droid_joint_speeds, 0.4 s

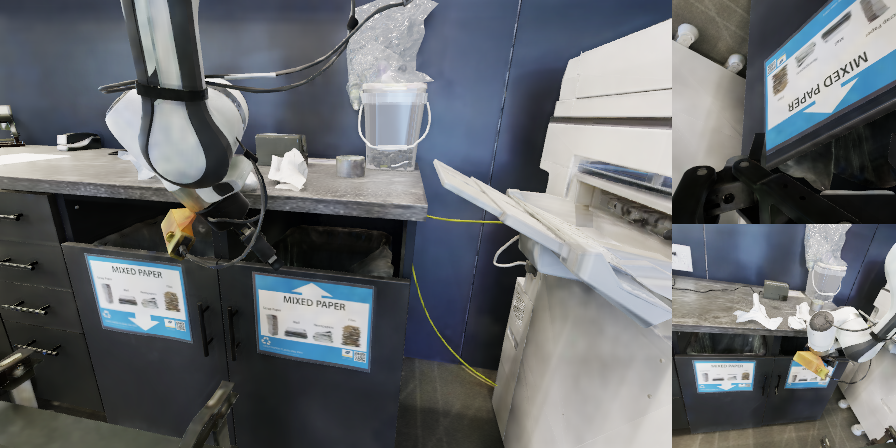R joints -8 32 14 -128 -101 147 145, 561 12 -103, 42 -40 -81, 73 68 4, 88. Camera 13 -235 162, 93 20 -31, 22 -98 2

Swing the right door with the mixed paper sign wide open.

[0.07, 0.16, -0.02, 0.12, -0.17, -0.13, 0.19, 0.00]
